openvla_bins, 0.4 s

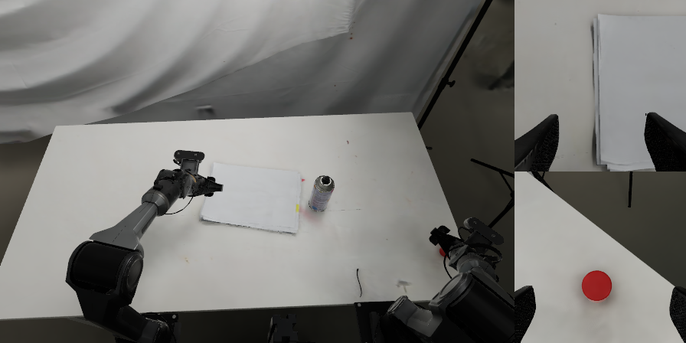R 552 212 867, 46 7 89, 67 63 -39, 100. L -172 40 939, 7 7 100, 99 10 -8, 63. Camera 943, -1 -54 -84

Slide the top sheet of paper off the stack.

136 130 150 156 154 110 216 133 131 173 104 126 130 108
